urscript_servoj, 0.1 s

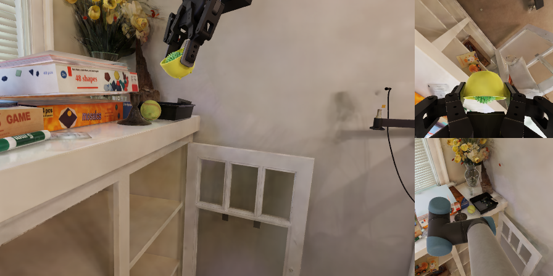R joints -219 -86 119 -128 -73 107, 504 -140 155, 24 18 -95, -58 82 1, 53. Camera 458 325 103, -2 -98 -18, -100 1 6
servoj([-3.8194, -1.4927, 2.0738, -2.2327, -1.2701, 1.8598])
rq_move(96)

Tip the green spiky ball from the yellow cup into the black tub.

servoj([-3.8197, -1.5005, 2.0710, -2.2271, -1.2754, 1.8596])
rq_move(217)
